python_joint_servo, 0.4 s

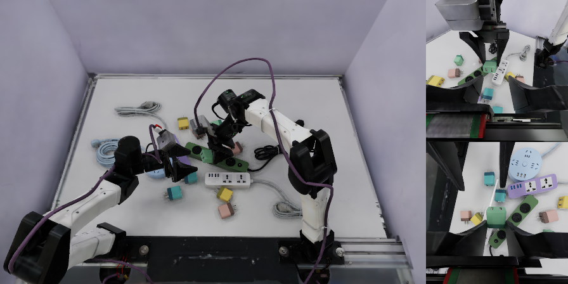R joints 34 117 102 -67 -45 -65, 282 5 128, -31 65 -69, 94 29 -16, 41. L joints -22 64 25 27 47 0, 242 73 170, 34 -93 -15, -92 -36 14, 66. Camera -162 -4 934, 52 1 -85, 1 -100 -1
right.servo_j([0.594, 2.038, 1.779, -1.163, -0.790, -1.136])
right.gripper.move(0.041)
left.servo_j([-0.392, 1.118, 0.441, 0.467, 0.819, 0.006])
left.gripper.move(0.066)

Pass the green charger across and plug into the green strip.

right.servo_j([0.606, 1.977, 1.714, -1.140, -0.883, -1.163])
right.gripper.move(0.000)
left.servo_j([-0.392, 1.118, 0.441, 0.467, 0.819, 0.014])
